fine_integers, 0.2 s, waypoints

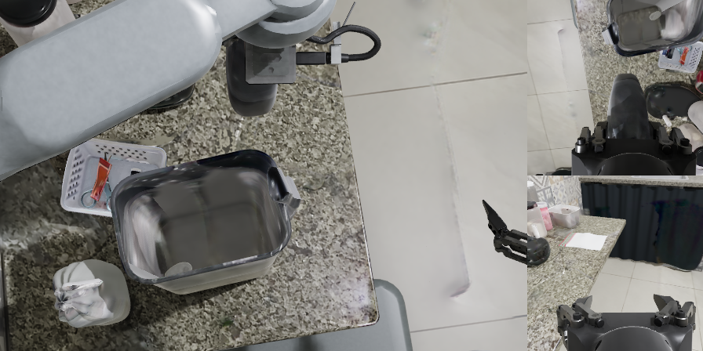R 310 -328 243, 81 22 -54, 27 -96 2, 89. L 473 -6 472, 22 2 -98, 9 100 4, 54. Camera 115 33 1337, 23 -3 -97, -14 -99 0
31000,-32754,24254,-26338,-3804,-14358,8940,47286,-617,47157,1343,29184,391,5351

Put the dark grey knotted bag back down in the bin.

31000,-32754,24254,-26338,-3804,-14358,8940,47186,-602,47161,1351,29188,416,1389
